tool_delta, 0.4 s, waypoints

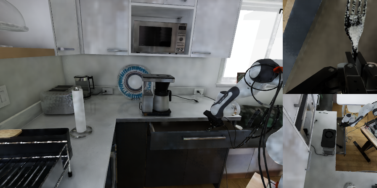R 615 584 1009, 5 96 28, -51 -22 83, 7. Camera 716, 1 30 95, 100 -3 0

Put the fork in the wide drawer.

R497507555494503474493
